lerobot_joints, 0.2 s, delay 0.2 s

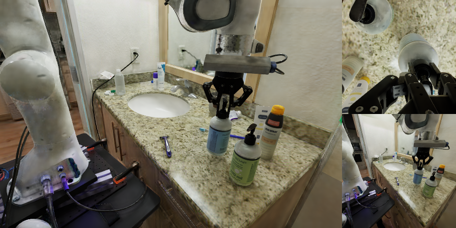R joints -17 -1 -28 -129 0 128 -71, 366 -367 171, 0 0 -100, -42 91 0, 28. Camera -95 -575 400, 66 61 -44, 68 -73 1
{"j1.pos": -16.8, "j2.pos": -1.4, "j3.pos": -28.4, "j4.pos": -129.1, "j5.pos": -0.2, "j6.pos": 128.2, "j7.pos": -71.3, "grip.pos": 32}

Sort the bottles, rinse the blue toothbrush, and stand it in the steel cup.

{"j1.pos": -17.0, "j2.pos": 1.6, "j3.pos": -28.5, "j4.pos": -130.3, "j5.pos": 1.8, "j6.pos": 132.3, "j7.pos": -72.9, "grip.pos": 0}
